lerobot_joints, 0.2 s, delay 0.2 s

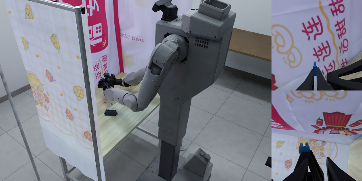R joints -32 0 -2 19 -49 -36 69, 719 -70 157, 62 74 26, 18 19 -96, 28. L joints 19 3 -28 -53 -5 -24 5, 728 -49 182, 84 -54 2, -52 -81 -27, 4. Torso joints -135. Base. Camera -555 1282 1311, 47 -68 -56, -82 -57 0
{"right_j1.pos": -31.8, "right_j2.pos": -0.3, "right_j3.pos": -1.8, "right_j4.pos": 18.7, "right_j5.pos": -49.5, "right_j6.pos": -35.9, "right_j7.pos": 69.0, "right_grip.pos": 31, "left_j1.pos": 19.3, "left_j2.pos": 2.6, "left_j3.pos": -27.8, "left_j4.pos": -53.1, "left_j5.pos": -5.1, "left_j6.pos": -23.9, "left_j7.pos": 4.7, "left_grip.pos": 5, "t1.pos": -135.0, "forward.pos": 0.0, "left.pos": 0.0, "turn_left.pos": 0.0}

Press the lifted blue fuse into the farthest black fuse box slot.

{"right_j1.pos": -31.6, "right_j2.pos": -0.4, "right_j3.pos": -1.8, "right_j4.pos": 21.1, "right_j5.pos": -49.4, "right_j6.pos": -36.4, "right_j7.pos": 68.9, "right_grip.pos": 33, "left_j1.pos": 18.8, "left_j2.pos": 2.6, "left_j3.pos": -27.7, "left_j4.pos": -54.0, "left_j5.pos": -5.0, "left_j6.pos": -23.7, "left_j7.pos": 4.9, "left_grip.pos": 0, "t1.pos": -135.0, "forward.pos": -0.1, "left.pos": 0.0, "turn_left.pos": 0.0}
